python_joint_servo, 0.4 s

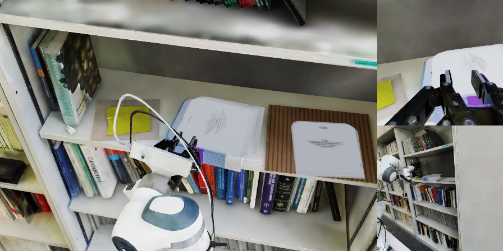R joints 95 -32 -72 -121 -127 129 -67, 706 75 532, 96 -26 -11, -27 -96 -9, 29. Camera -5 -4 1354, 68 7 -73, 9 -100 -1
arm.servo_j([1.662, -0.565, -1.250, -2.105, -2.214, 2.246, -1.172])
arm.gripper.move(0.029)

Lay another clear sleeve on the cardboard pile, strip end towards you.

arm.servo_j([1.395, -0.886, -1.124, -2.304, -2.417, 2.404, -0.904])
arm.gripper.move(0.040)
